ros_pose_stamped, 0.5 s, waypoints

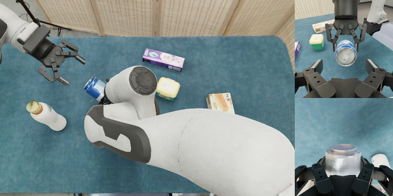R 524 167 138, 21 45 -87, -91 41 0, 61. L 575 268 207, -35 -79 -50, -92 40 0, 85. Camera 246 -8 850, 37 3 -93, 8 -100 0
right_pose: {position: {x: 0.5240, y: 0.1669, z: 0.1384}, orientation: {x: -0.526, y: 0.811, z: 0.138, w: 0.216}}
right_gripper: {position: 0.0611}
left_pose: {position: {x: 0.5748, y: 0.2684, z: 0.2067}, orientation: {x: 0.473, y: -0.725, z: 0.275, w: 0.419}}
left_gripper: {position: 0.0849}

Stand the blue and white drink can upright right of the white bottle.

right_pose: {position: {x: 0.5269, y: 0.1690, z: 0.1382}, orientation: {x: -0.526, y: 0.811, z: 0.139, w: 0.217}}
right_gripper: {position: 0.0210}
left_pose: {position: {x: 0.5763, y: 0.2683, z: 0.2064}, orientation: {x: 0.471, y: -0.725, z: 0.275, w: 0.419}}
left_gripper: {position: 0.0847}
